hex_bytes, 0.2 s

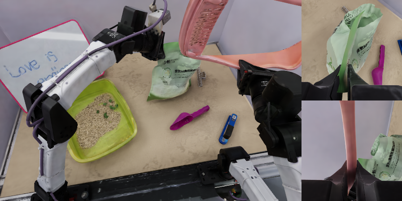R 278 384 395, 24 13 96, 4 99 -15, 8. L 43 464 533, 66 50 55, 70 -17 -69, 7. Camera 749, 0 82 57, 100 0 0

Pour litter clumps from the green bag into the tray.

800800800800800800FFF7E18078127F9843810FFF
